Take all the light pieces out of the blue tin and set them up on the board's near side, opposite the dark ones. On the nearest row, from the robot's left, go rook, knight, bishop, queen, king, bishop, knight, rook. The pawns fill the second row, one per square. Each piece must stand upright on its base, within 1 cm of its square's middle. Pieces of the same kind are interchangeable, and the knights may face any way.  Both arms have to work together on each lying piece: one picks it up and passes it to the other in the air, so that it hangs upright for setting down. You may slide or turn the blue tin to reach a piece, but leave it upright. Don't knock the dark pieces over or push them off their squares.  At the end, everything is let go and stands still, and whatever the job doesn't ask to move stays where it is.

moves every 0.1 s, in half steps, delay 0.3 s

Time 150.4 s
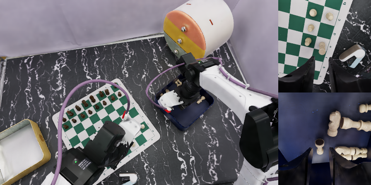C567 R549683319485599492445498583029 L482664266530589533577498436024

R500512500
R500508500
R500506500
R501504498
R501504498
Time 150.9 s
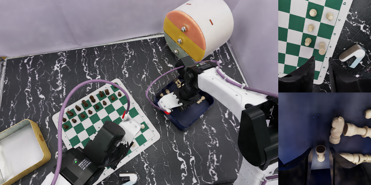C567 R549687319485599492445499583029 L482664266530589533577498436024

R501504498
R501504498
hold
hold
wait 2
R498498499502500501470
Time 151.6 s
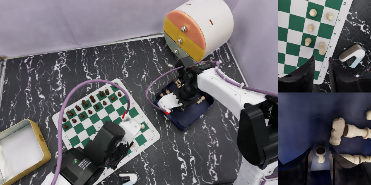C567 R549687318485599491445499583029 L482664266530589533577498436024

R498498499502500501470
R498498499502500501481
R500498500500500500485
R500498500502500501485
R498498499500500500485
R500490497 L505498507504498501524
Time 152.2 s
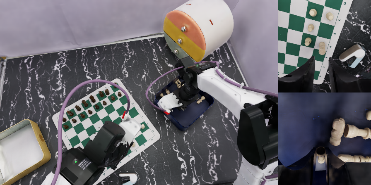C567 R549687318485599491445499583016 L482664266530589533577498436024

R501482496496500499490 L508496512510496500524
R503452490494500498490 L519488524523494503517
R506422484490500497490 L529482534533490504500
R499392486490512500490 L539474540543490504500
R491374492492524504490 L543468545547488502500
R476386488488550508490 L543468548549486504500
